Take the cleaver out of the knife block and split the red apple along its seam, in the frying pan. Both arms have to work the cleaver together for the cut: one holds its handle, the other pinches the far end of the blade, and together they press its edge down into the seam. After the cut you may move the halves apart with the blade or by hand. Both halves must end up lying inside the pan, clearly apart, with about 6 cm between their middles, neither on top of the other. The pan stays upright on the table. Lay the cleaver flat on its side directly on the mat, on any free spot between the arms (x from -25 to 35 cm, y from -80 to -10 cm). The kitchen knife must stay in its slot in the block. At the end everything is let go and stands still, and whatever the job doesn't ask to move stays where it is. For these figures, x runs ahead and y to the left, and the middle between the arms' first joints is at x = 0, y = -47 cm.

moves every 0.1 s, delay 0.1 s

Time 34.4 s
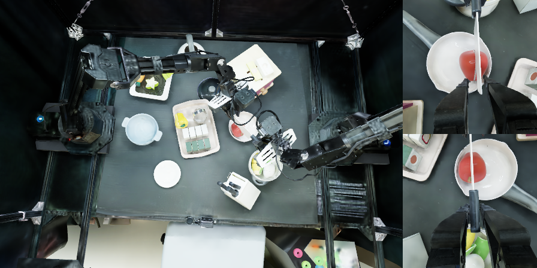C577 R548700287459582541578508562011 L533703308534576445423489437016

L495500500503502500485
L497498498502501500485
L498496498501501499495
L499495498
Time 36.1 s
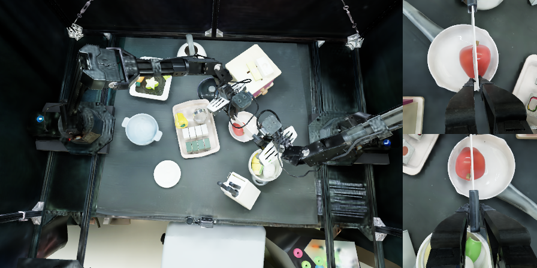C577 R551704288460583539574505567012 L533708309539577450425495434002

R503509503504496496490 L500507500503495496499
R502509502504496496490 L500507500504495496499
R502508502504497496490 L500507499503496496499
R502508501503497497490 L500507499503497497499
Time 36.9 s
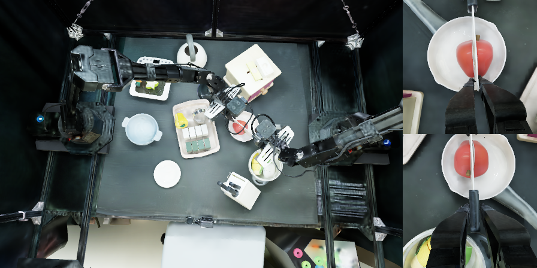C577 R552709290463583542569495572011 L532713310548577459430505428001

R504501503 L503500501
R506501505 L505499503
R507500506 L506498505
R507500506 L507499506
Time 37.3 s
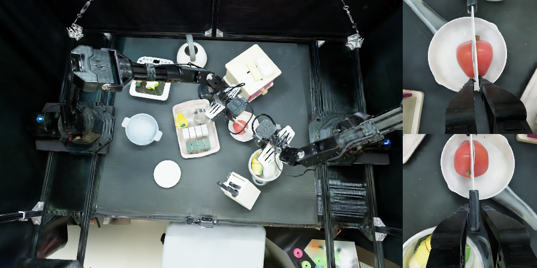C577 R552709290462583542568495573011 L533712310548577459431505428002

R506501505 L506500505
R504502504 L505501504
R504502502 L504502502
R504502503 L504501502
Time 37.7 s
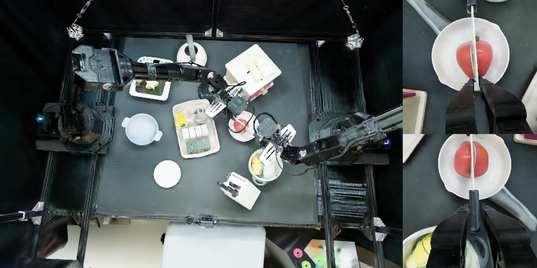C577 R553708291462583542568495573011 L533712311548577459431505428001

R504502503 L504502502
R504502502 L504502502
R503502502 L502501501
R502501501
hold
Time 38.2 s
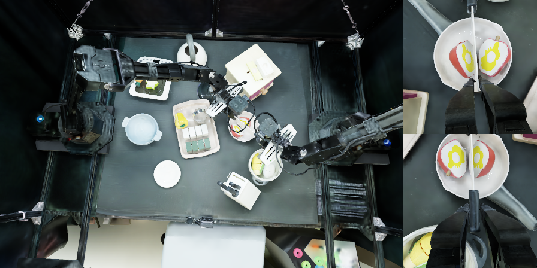C577 R554709291463583542568494573011 L534712311548577459431505428001

hold
hold
hold
L500500500500500500514
L501500500500500500512
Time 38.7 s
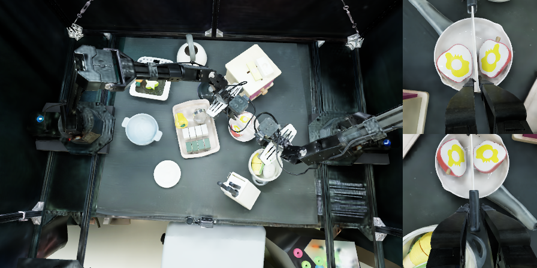C577 R554709291463583542568494573011 L534712311548577459431505428003

L500501500500500500508
L498502500
L498503500
L498503500
R499496500 L496495502
R499493500 L494486504
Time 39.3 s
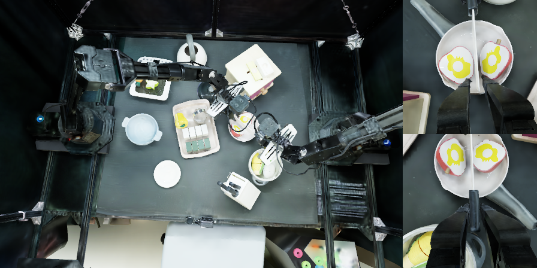C577 R554709291463583542568494573011 L535711311549577458431505428012

R499485500 L491472506500500500509
R497477499 L490458509501499499509
R497470499 L487452512501499499509
R496466498 L484453512501499499506
